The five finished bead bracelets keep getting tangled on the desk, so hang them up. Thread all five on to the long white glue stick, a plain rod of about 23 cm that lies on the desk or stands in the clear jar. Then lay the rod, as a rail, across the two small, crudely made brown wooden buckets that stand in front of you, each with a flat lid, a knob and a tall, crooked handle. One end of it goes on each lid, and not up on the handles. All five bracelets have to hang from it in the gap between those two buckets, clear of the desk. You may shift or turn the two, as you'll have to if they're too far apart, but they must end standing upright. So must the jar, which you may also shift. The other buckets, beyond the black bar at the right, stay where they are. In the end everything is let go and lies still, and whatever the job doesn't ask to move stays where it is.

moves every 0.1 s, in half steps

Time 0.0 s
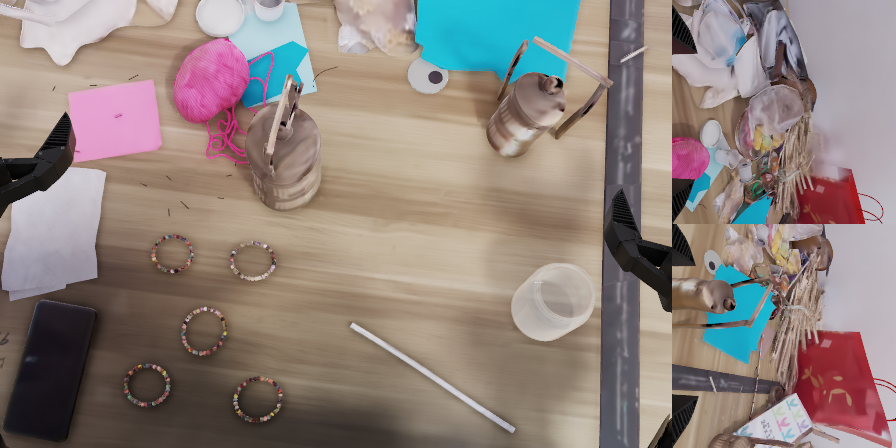C573 R579690323482529594598502518095e563716206 L418687342536525590593502463095e412717225

R501504510498490498460
R503508522497480496460
R508510531497472492460
R509512535495468491465
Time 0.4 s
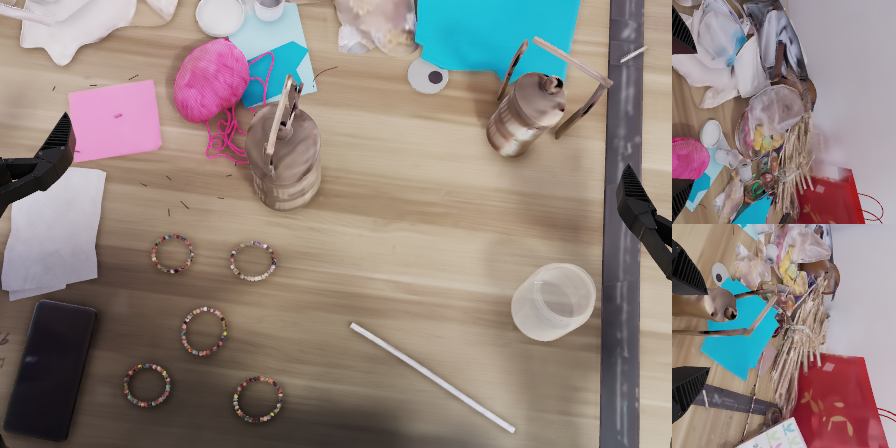C573 R579692327468532589594499534054e572712208 L418687342536525590593502463095e412717225

R509514537495466491482
R507514537495466493491
R509516537495466493500e571452532
R509514537495466491500e568448539
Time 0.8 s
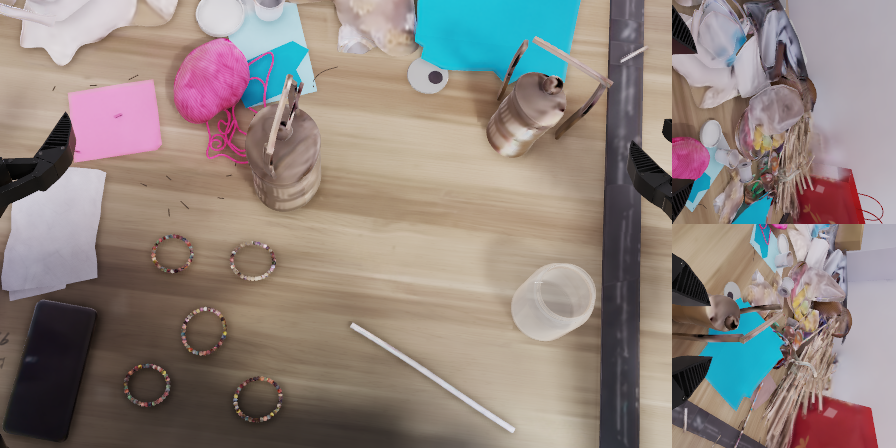C573 R580694334448537577582495557042e586704215 L418687342536525590593502463095e412717225

R511516537493466491500
R507514537493466493500
R505514538495466493500
R501516536495466491500
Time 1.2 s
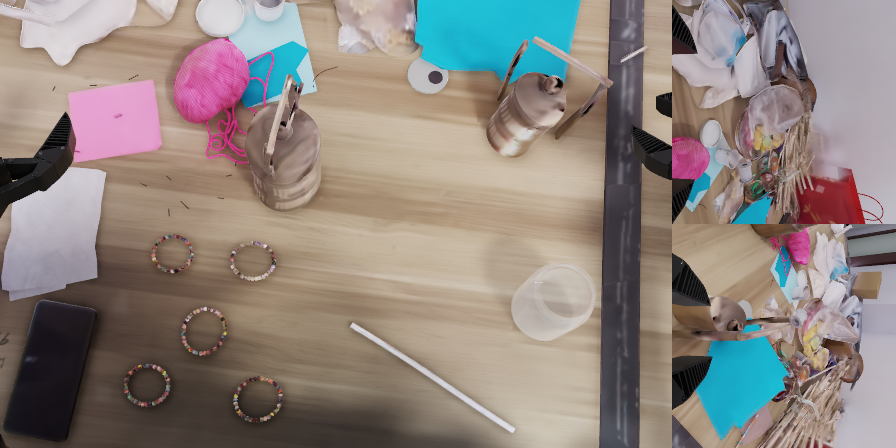C573 R580697341433543560564493577042e595694226 L418687342536525590593502463095e412717225

R495520533495470493500
R492518527495476495500
R491516521495480495500
R494506515497488496500
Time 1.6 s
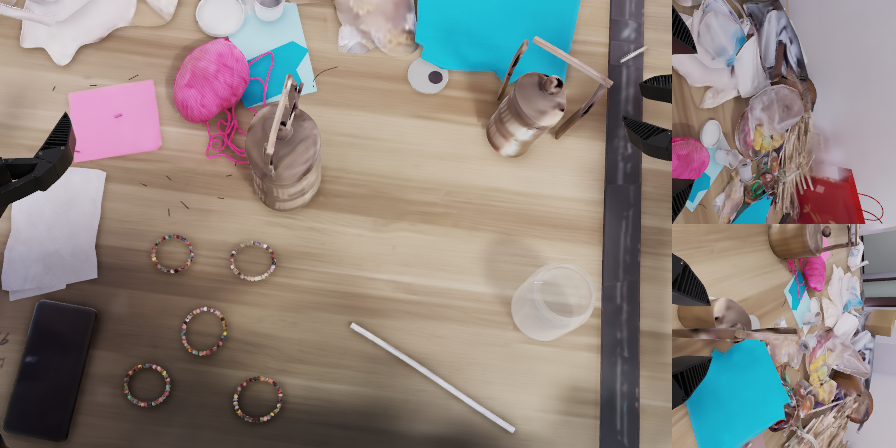C573 R578700346426547547550492586042e595687237 L418687342536525590593502463095e412717225

R491506511500492498500
R489508508500492498500
R487508506498492498500
R487506506498492498500
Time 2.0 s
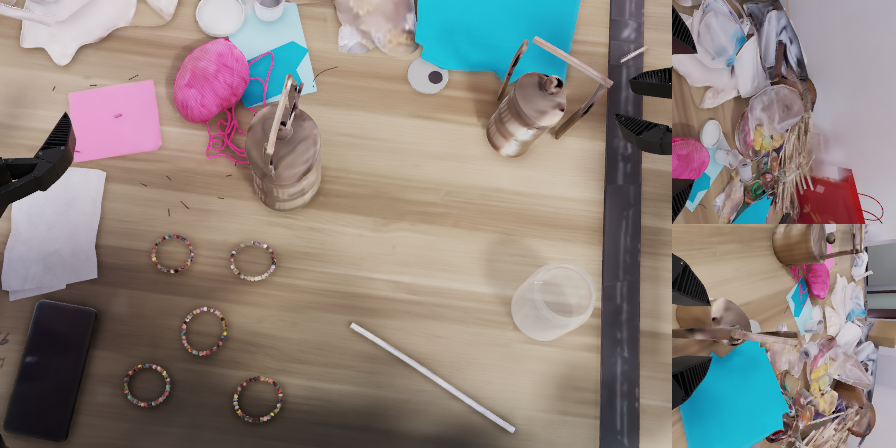C573 R576702348424549543545493589042e595685241 L418687342536525590593502463095e412717225

R489506508500492498500
R489508508500492500500e504482514
R493504505e507486505
R502504502
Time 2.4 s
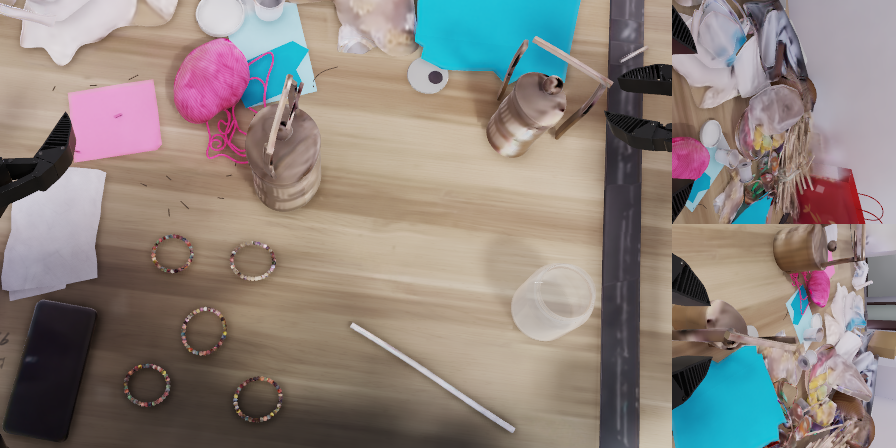C573 R574703349422549539541493591042e594683243 L418687342536525590593502463095e412717225

hold
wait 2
R491508507
R480516515
R479512511
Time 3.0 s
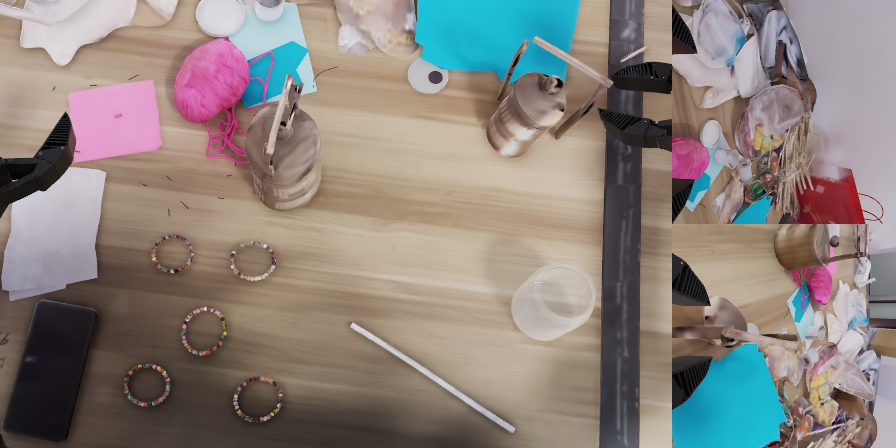C573 R572704350422549539541493591042e594683244 L418687342536525590593502463095e412717225

R481510511
R484510512
R479512511
R485508508
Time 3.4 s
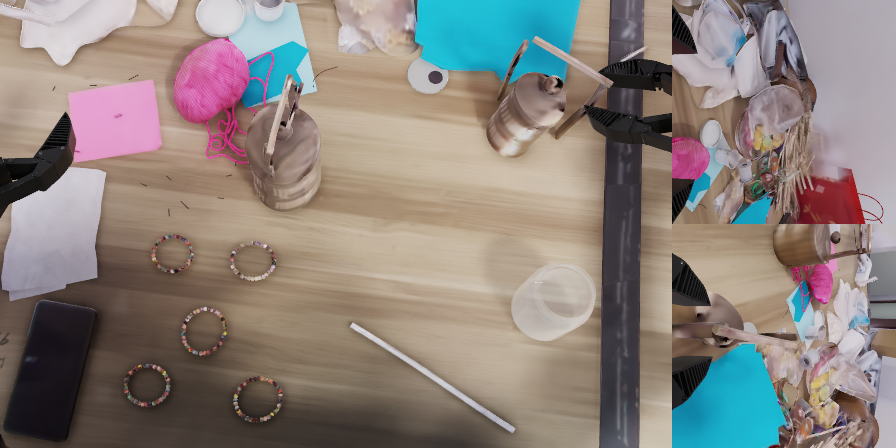C573 R570706352422549539541493591042e592684246 L418687342536525590593502463095e412717225

R491502505
R494500501e506494499
R496500501500500498460e506494497
R502502498500500498460
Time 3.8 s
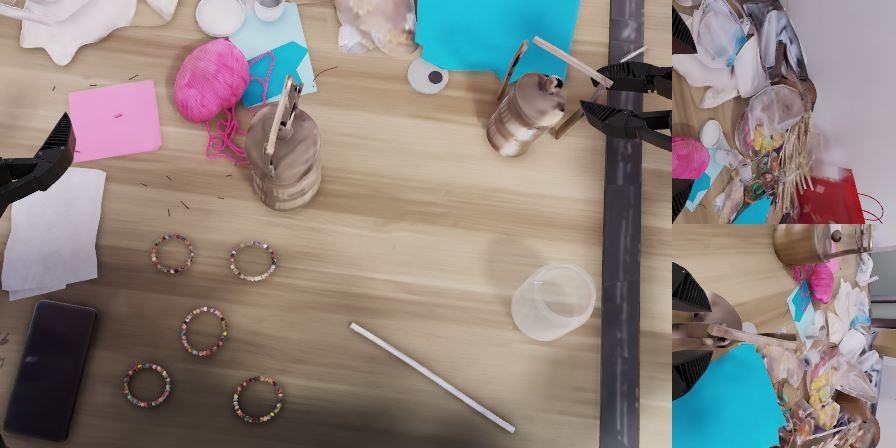C573 R569707353423550539541492591022e592683246 L418687342536525590593502463095e412717225

R498498500500500500469
R500500500500500500489
R498500500500500500490
R498500500500500500490
R498500500500500500490
R498486500
R500474500
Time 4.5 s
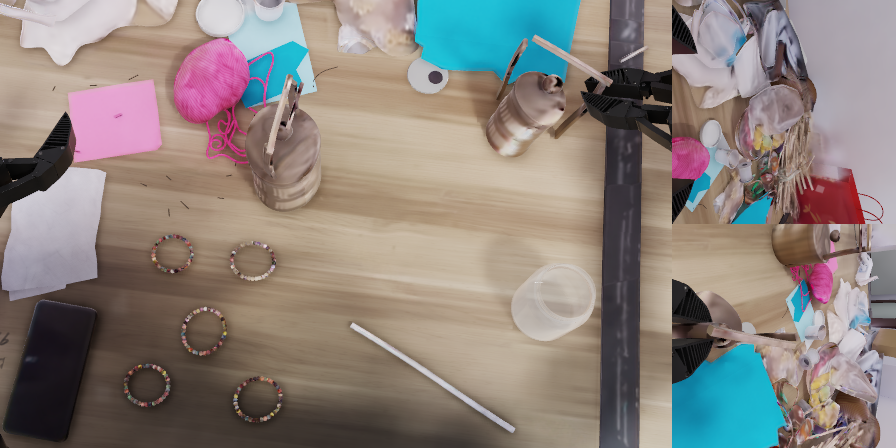C573 R569706353423550539541493591011e592683246 L418687342536525590593502463095e412717225

R502478500
R502490500
hold
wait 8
R492500487500508500490
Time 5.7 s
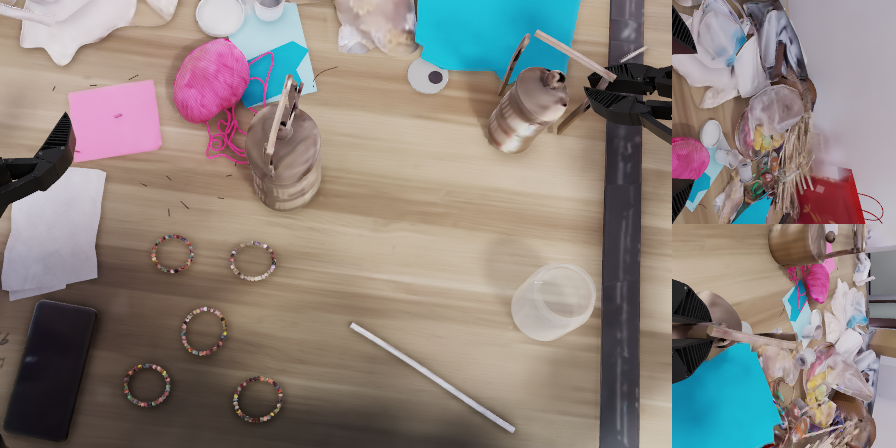C573 R568703353423550540543493590011e593684244 L418687342536525590593502463095e412717225

R483500476500516500490
R468500458500524500490
R459500449500530500490
R453500442502530498490
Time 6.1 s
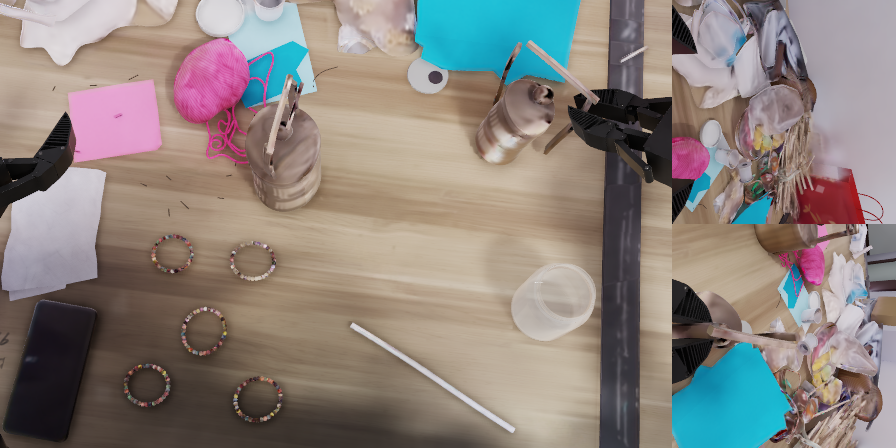C573 R563704345433550555560493580011e595692229 L418687342536525590593502463095e412717225

R453500442502530498490
R454498444502528500490
R457498450502526502490
R471498466500518502490
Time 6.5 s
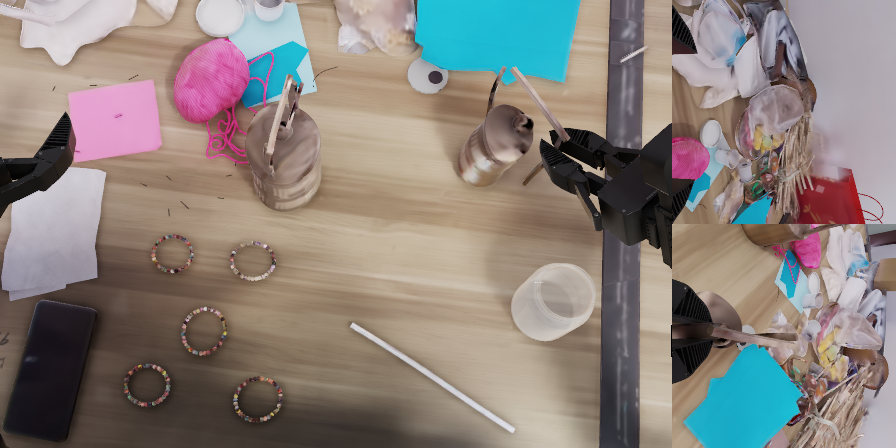C573 R555704335445550567575493566011e591700217 L418687342536525590593502463095e412717225

R476498473500514500490
R483498478502516500490
R479498477502512500490
R485498482502510500490
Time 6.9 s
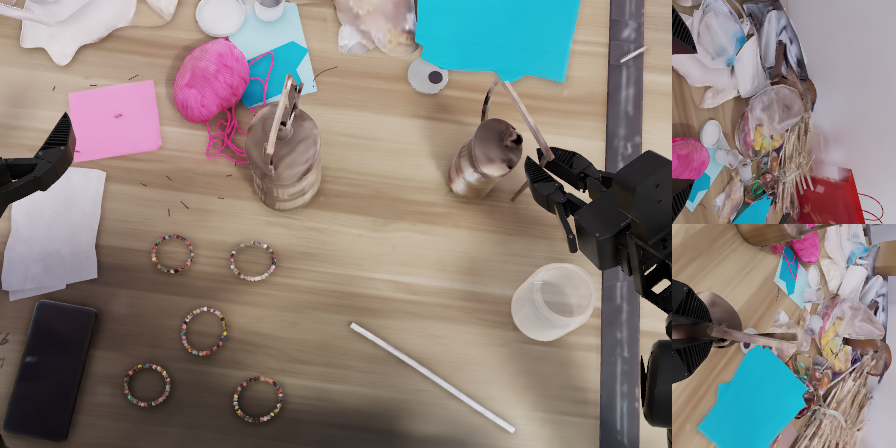C573 R551704330452550572581493559011e586704213 L418687342536525590593502463095e412717225

R488498488502510500490
R493500493500506500490
R494504497
R496510499500502500490
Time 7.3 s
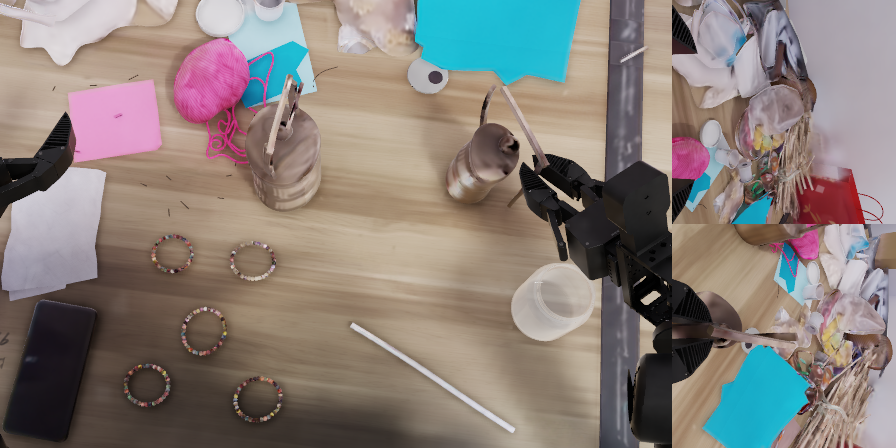C573 R550704328455550574583493556011e584706211 L418687342536525590593502463095e412717225

R496514499
R494512497502504502490
R496508499
hold
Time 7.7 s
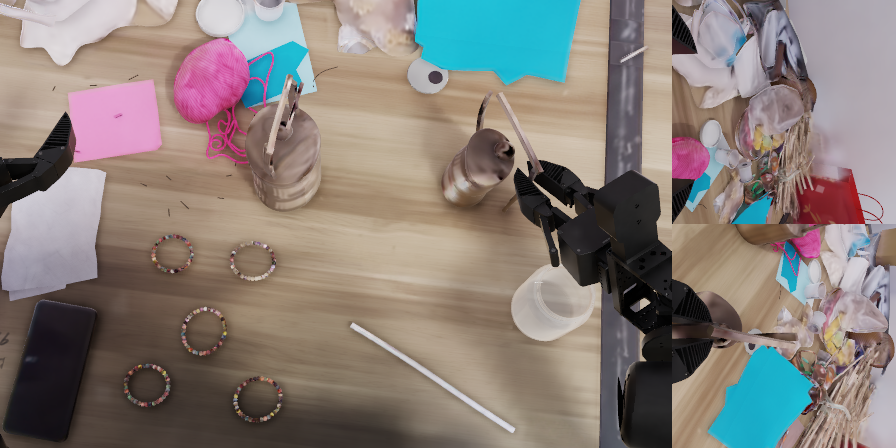C573 R549707328456550575584493554011e582707209 L418687342536525590593502463095e412717225

hold
R500498502500500500526
R500498502500500500526
R500498502500500500522
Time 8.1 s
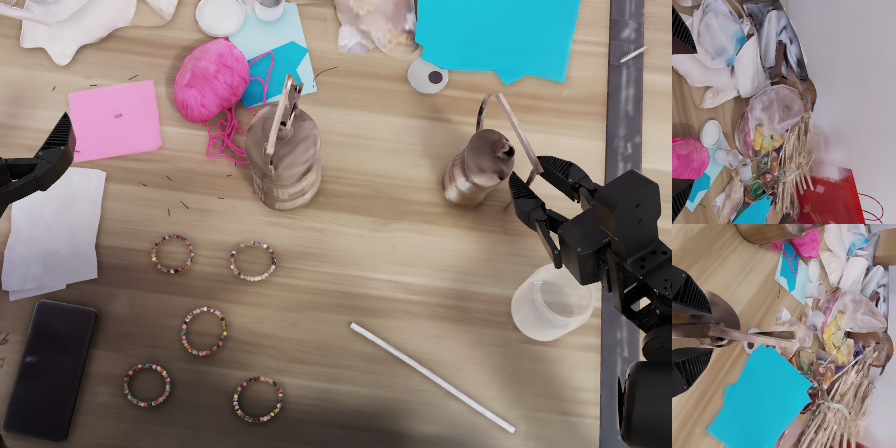C573 R549706328456549575584493554031e582707210 L418687342536525590593502463095e412717225

R500502500500500500509
hold
hold
hold
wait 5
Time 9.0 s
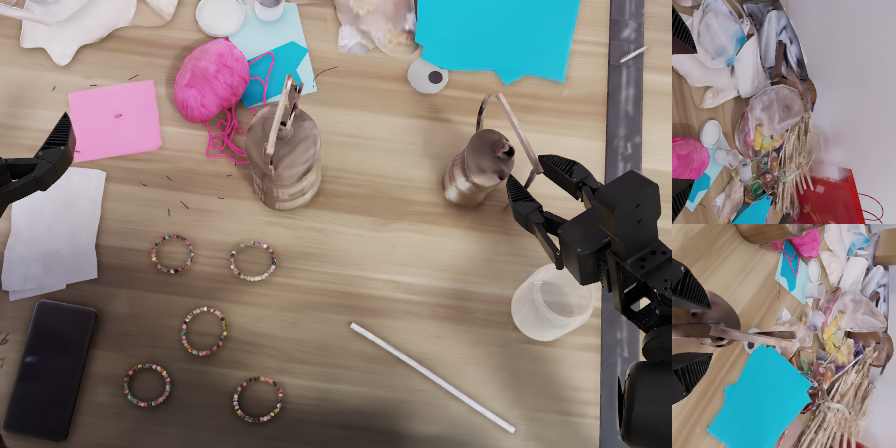C573 R549706328456549575584493554036e582707209 L418687342536525590593502463095e412717224

R507494491 L512510486501504504460
R512488482 L522520473499510508460
R511486480 L535534459499514510460
R509488481497500496500 L540538452500516512460
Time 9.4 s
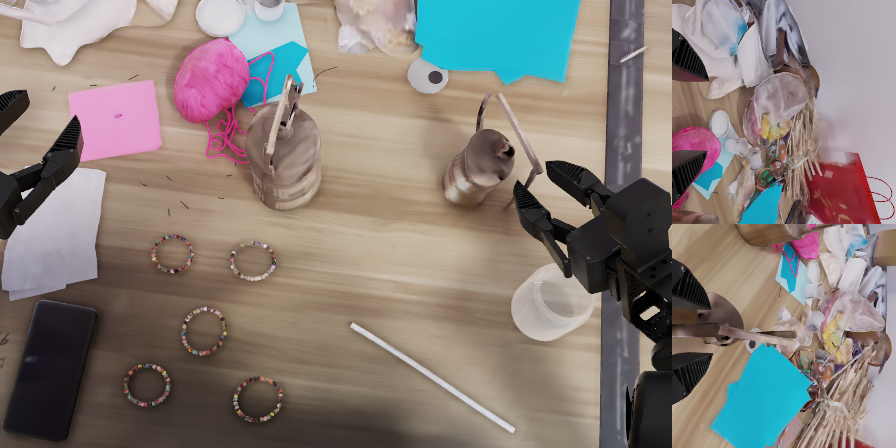C573 R551705325456549575584493554036e582707208 L421689338539526588590507458059e412718218

R507490481 L543544449498516512466e468486418
R507488479497498496500 L541542450498516514476e458478419
R507490475495496495500 L541544448498516516488
R507490475495496495500 L543544447498518514495
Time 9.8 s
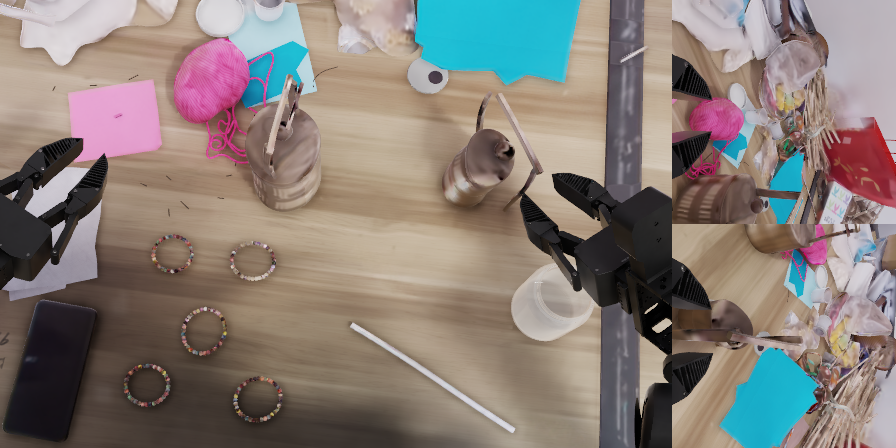C573 R552703320456553573583492556036e586705207 L431698327547531582583516446026e405714201

R504492483 L529532464497512508500
R500496484495498495493 L527530464497512510500e465472454
R497500480491496491493 L536532457500516514500e454462448
R495496480491496491494 L543544447498520516500
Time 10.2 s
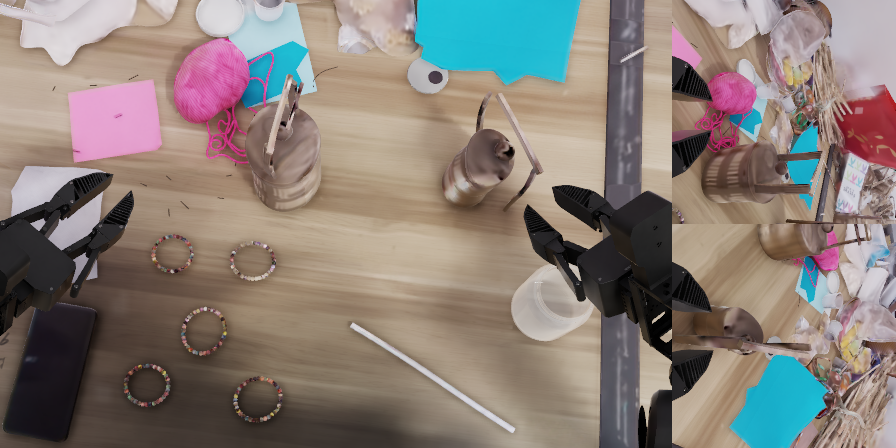C573 R552703317457558569582492557031e589703208 L438705319553536577575523438025e399708192

R496496486495498495500 L528530466497512508500
R490498487493494493500 L528528466498516512500
R487506482488492490500 L536534457501524520500
R490500487493494491500 L531530463500520514500
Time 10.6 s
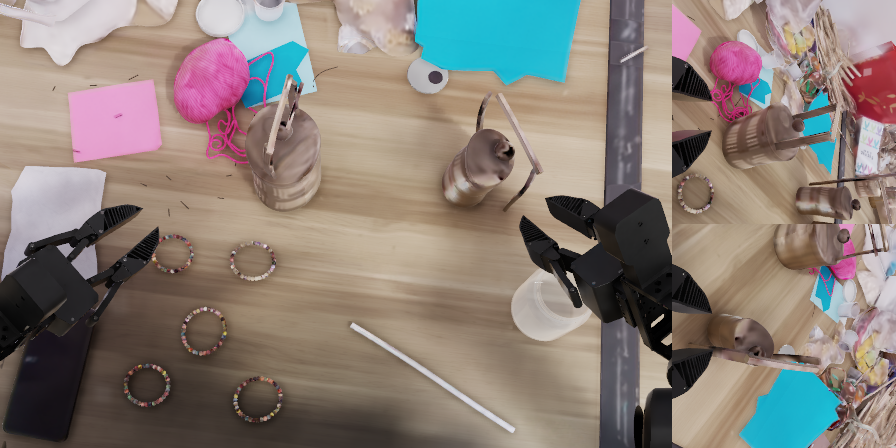C573 R551703314459565564579491560029e593698212 L444710311558542570564530429025e393702187

R488504486490494489500 L528532466498520516500
R485508480486494486500e563428530 L529534464499526522500
R485506480484494484500e582394539 L531534461497530525500
R493504477481494480500e583376547 L526532466497530525500
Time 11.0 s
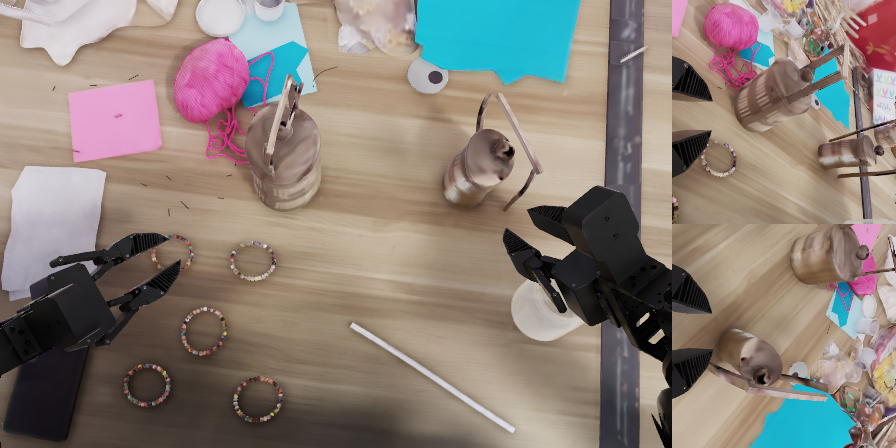C573 R547706311460572557575491565029e601689217 L450716304563551559544538419025e385697188

R494502473479494479500e572370554 L522528471500532526500
R492502469479492477500e557374559 L521526475500532526500
R496504470479494479500e539390559 L517522479499530524500
R497508476479494481500e520410556 L516520482499530524500
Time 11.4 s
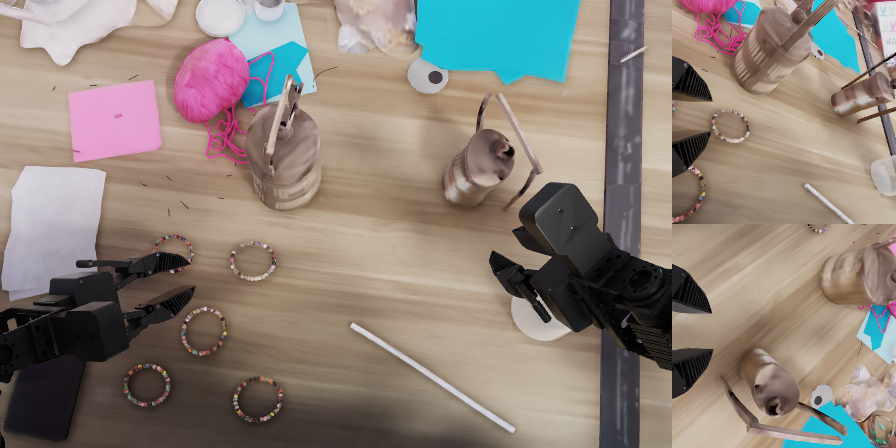C573 R544708305467584544570491570029e610670227 L454721299564563544517544412025e374691197

R496510482483494482500 L514518484500530526500
R491512479485494482500 L512516486502530526500
R488514475484492484500 L510514488501530524500
R488516473484492484500 L510514488499532524500
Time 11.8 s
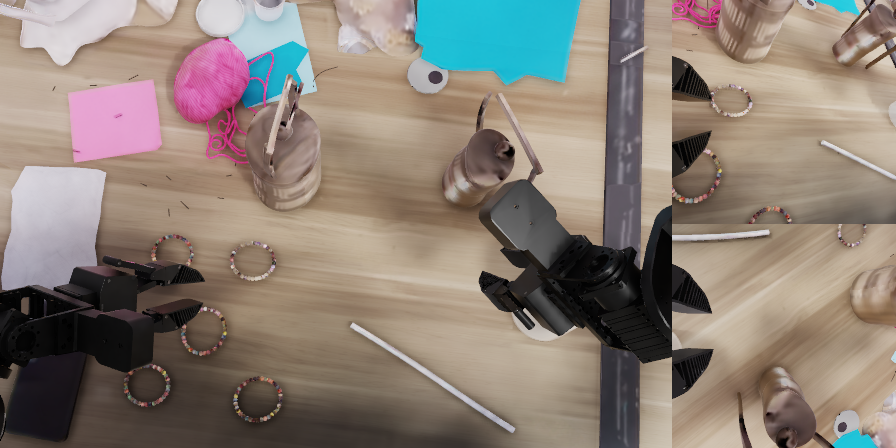C573 R541710299475592532566492575029e609660237 L456725296559575530489544411025e367685210

R490518473484492484500 L509512493502532526500
R490520469484492484500 L507510493502530526500
R493524463486494484500 L505510493502530526500
R492530457484494486500e491458525 L505510495502530526500
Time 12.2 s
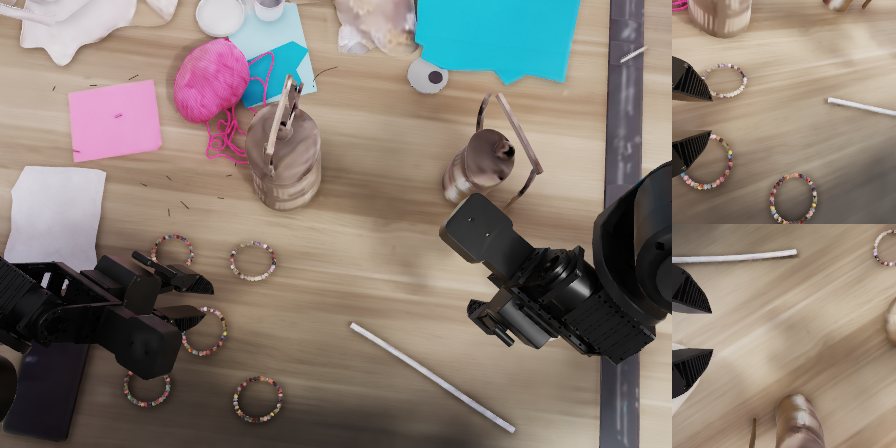C573 R539715292484597519562495579029e606653245 L457727294549585518462540417025e363679225

R493532452484492486500e491460521 L505512495501530524500
R495532450486492486500 L507510495501530524500
R498536446488494488500 L507510495501530524500
R502538443491494491500 L512510496501530524500
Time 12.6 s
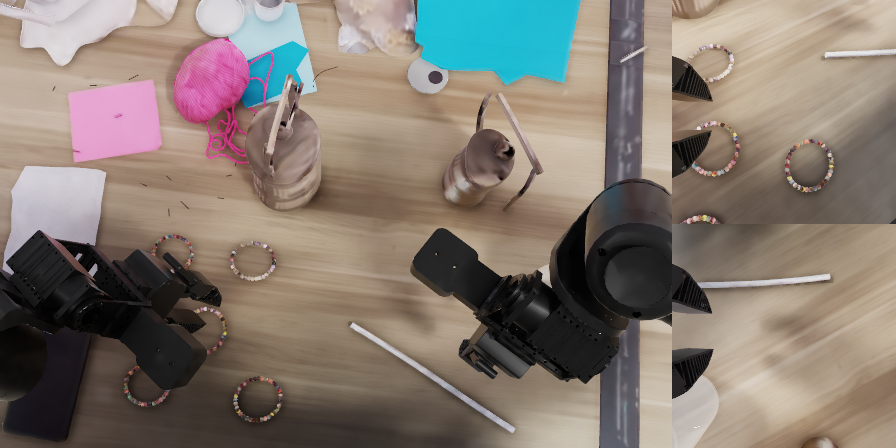C573 R538722282492599510557497582029e605649248 L458730292536593509438530428025e366681237

R502540443491494493500 L510512497501530524500
R502542445491496493500e500492500 L512512496501530524500
R501526465495498495500e500482502 L506506499500518514500
R504520473497498494500 L508506499499516510500
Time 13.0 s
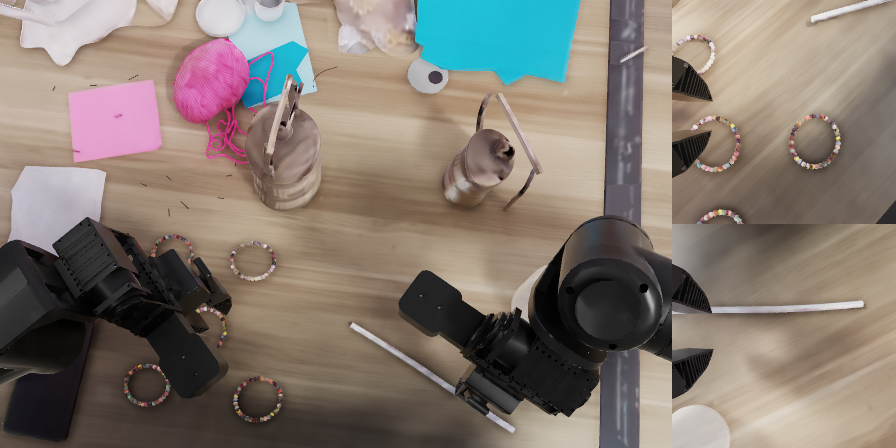C573 R538729273496600505555498583029e605649248 L460732291523597503423521440025e372686245

R504524473495498495500 L503510495500518516500e515494538
R501526467494498497500 L508510497500518514500e514490540
R501524476495498497500 L502512498500520516500
R502522484 L504514497500520516500
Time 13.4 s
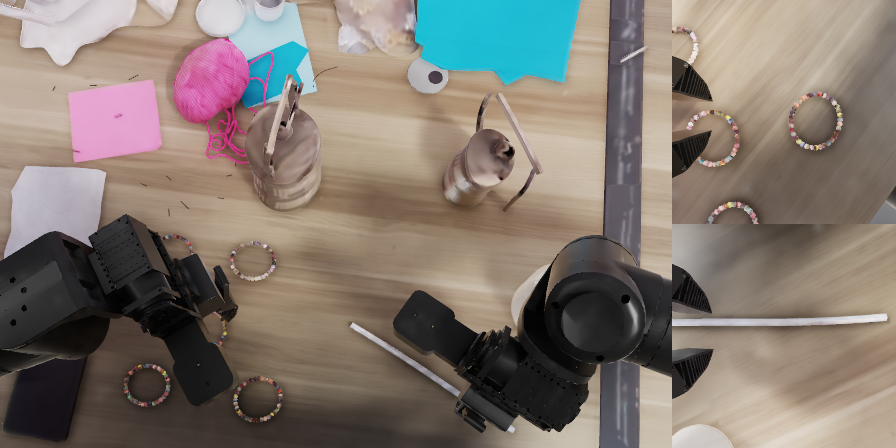C573 R538733269498600502555499584029e605650248 L460734290514599501414512450025e375685251

R500518488498498498500e497492506 L506512497500516514500
R499512490e497484506 L504508499501512510500e506482531
R501508494498498498500 L502510500501510508500e500474530
R501512496 L496512503501510510500
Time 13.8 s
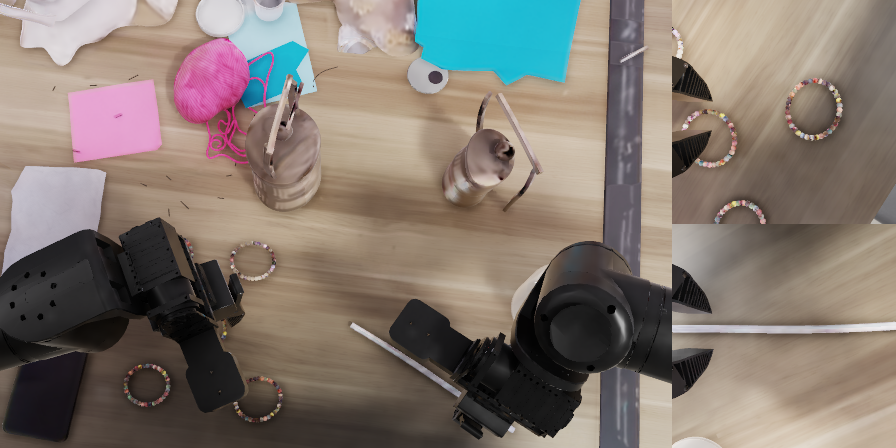C573 R538736267499600501554500584029e604649249 L461737289506600500409505459025e378684256

R501512496 L500514500499510508500
R501514494498500498500 L502514498499510508500
R499510496e493492509 L500510500501506506500e503480522
R500504498e495488509 L502504500e497478519
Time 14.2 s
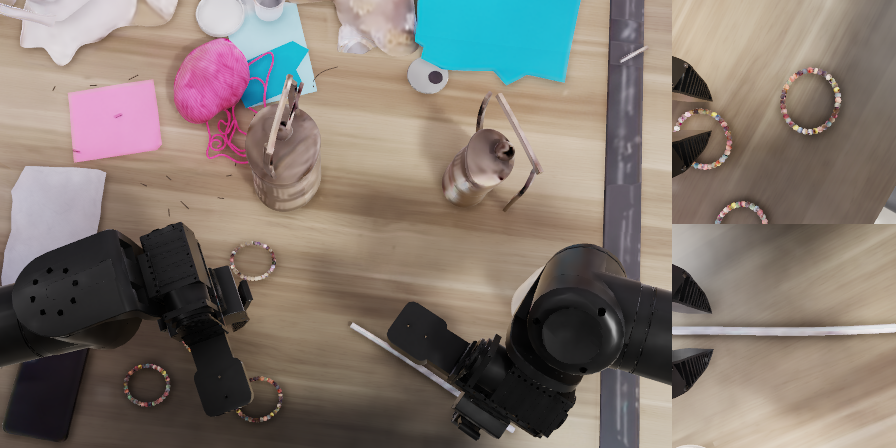C573 R538739266500600500554500584029e603649250 L461739289500600500407500464025e380683260

L496498503
hold
hold
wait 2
R500504500498498500495 L500506502
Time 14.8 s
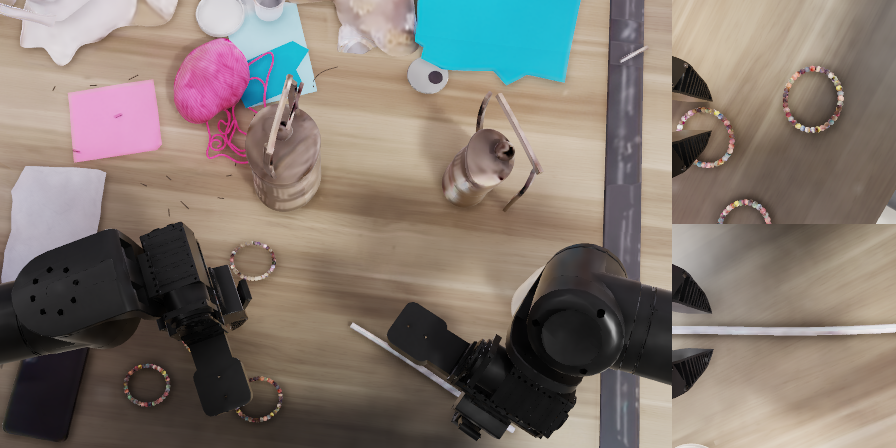C573 R538739266500600500554500584029e603649251 L461739289500600500406500465025e379681261

R500510498498498500495 L503512504
R500508500 L501510504
R500508498 L500508502e498482512
R500510500 L500510500e496478513
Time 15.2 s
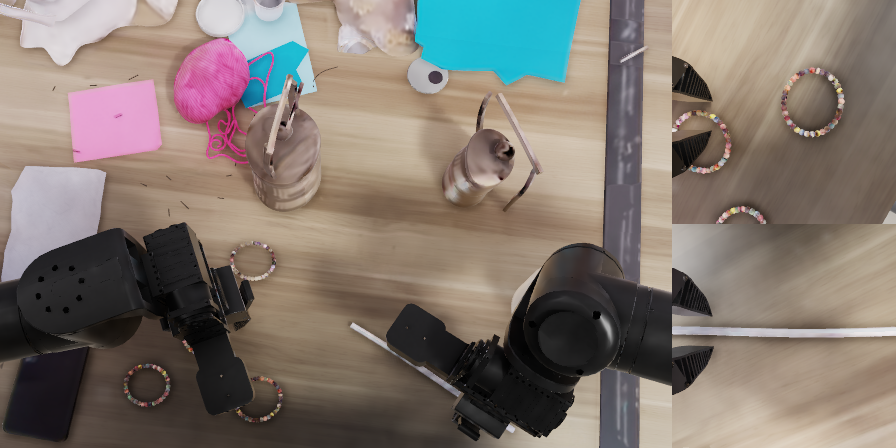C573 R538741266500600500553500585025e603649251 L461741289501600500406501465025e379680261

R500510500e497492505 L496508503
R500510500e497490505 L500508500
R502508500 L498508502
R500506498 L498508502e499486508
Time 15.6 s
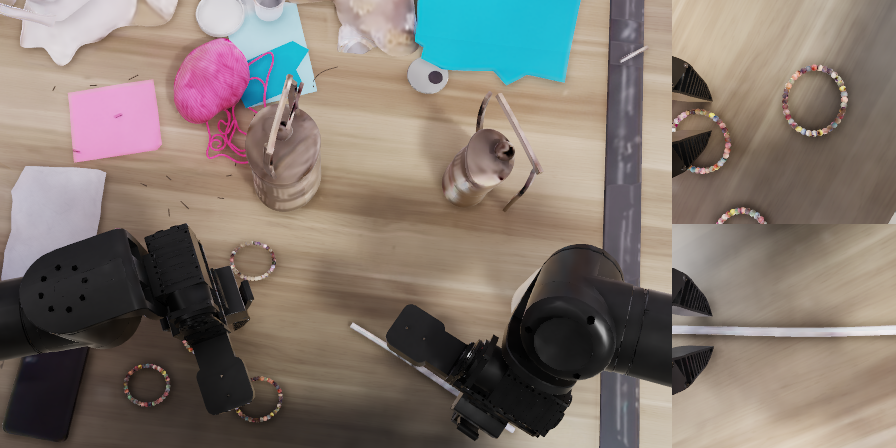C573 R538742266500600500553500585025e602649251 L461743289501600500406501465025e379679262

R500506498 L500508500e497484510
R500508498 L498506502
R500508498 L498506500
R500508500 L498508500
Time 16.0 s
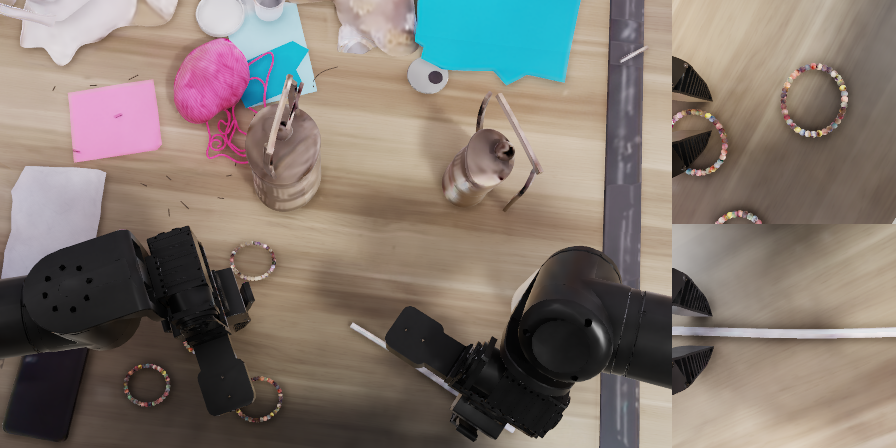C573 R538743266500600500553500585025e602649251 L461744289500600500406500465025e379677263

R500508500 L498508502
R500500500 L500500500
hold
R500498500 L500498500
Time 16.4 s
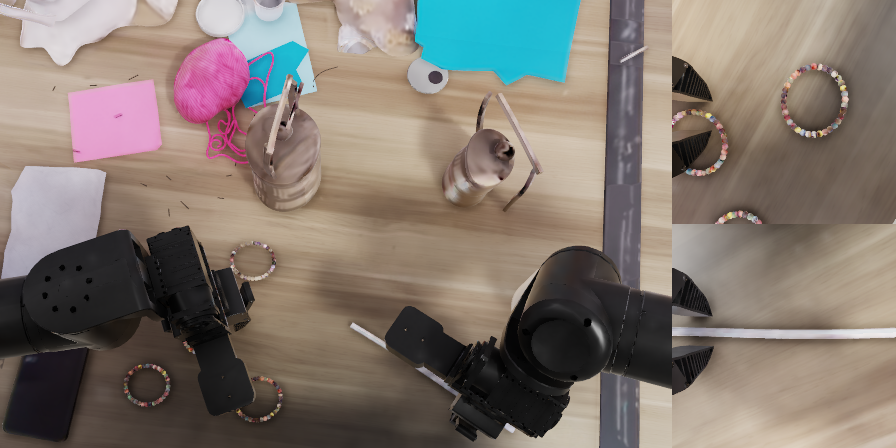C573 R538744266500600499553501585025e602649252 L461744289500600500406500465025e379677263

hold
hold
R503504504
R503506504504502499500
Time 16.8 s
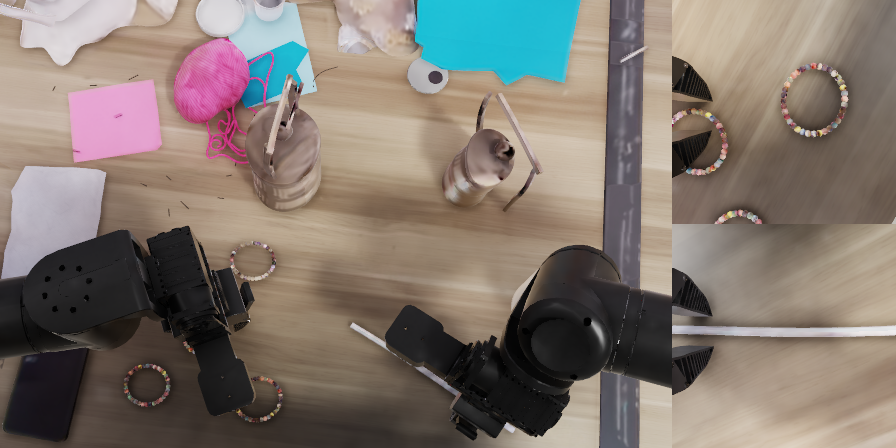C573 R538744267500600500553500585025e602649252 L461744289500600500406500465025e379677263

R502508500
R500500500
hold
R500500500
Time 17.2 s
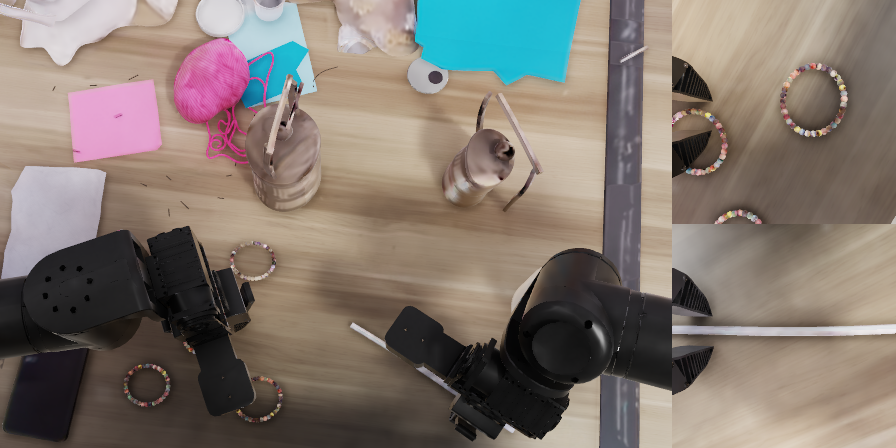C573 R538744267500600501554499584025e603649251 L461744289500600500406500465025e379677263

hold
hold
R502498502500500500491 L500500500500500500491
R502496502500500500491 L500500500500500500491
R502498500500500500489 L500500500500500500488
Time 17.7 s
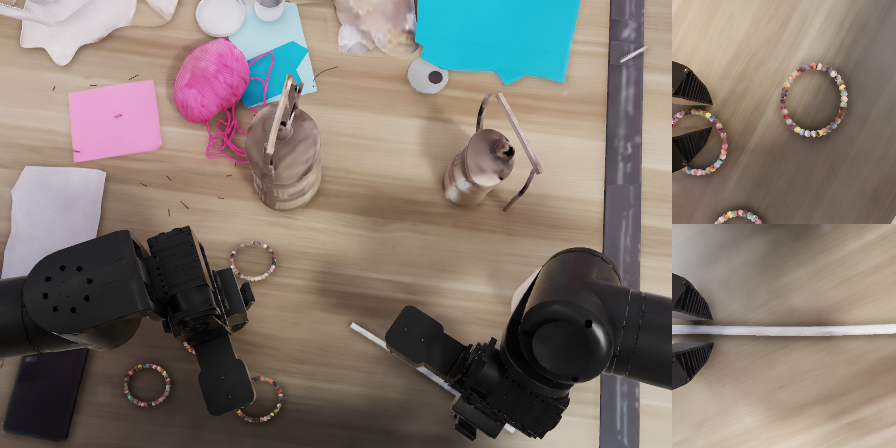C573 R538743267500600501553499584017e602649251 L461743289500600500406500465017e379677264

R500502500500500500493 L500502500500500500492
R500502500500500500485 L500502500500500500485e497488506
R500500500500500500488 L500502500500500500488e497488506
R502502500500500500493 L498502498500500500493
